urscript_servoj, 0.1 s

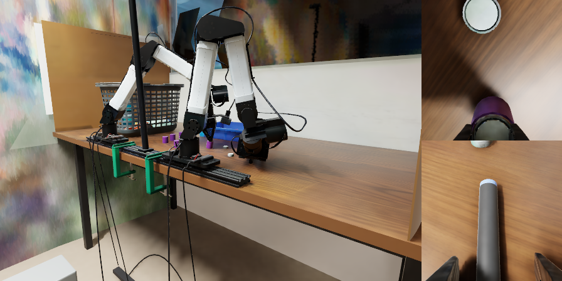R joints -55 100 22 1 -57 -70, 237 -340 14, 75 38 -53, 42 -91 -6, 43. L joints -55 124 93 -51 0 -1, 255 -112 46, 8 -11 -99, -82 -58 0, 20. Camera -519 -792 242, 74 64 -20, 66 -75 0
servoj([-0.9536, 1.7511, 0.3786, 0.0204, -0.9944, -1.2189]) # right
rq_move(143) # right
servoj([-0.9572, 2.1694, 1.6219, -0.8827, 0.0067, -0.0135]) # left
rq_move(202) # left

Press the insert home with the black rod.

servoj([-0.9499, 1.7539, 0.3723, 0.0214, -0.9851, -1.2164]) # right
rq_move(172) # right
servoj([-0.9567, 2.1704, 1.6090, -0.8815, 0.0077, -0.0125]) # left
rq_move(217) # left
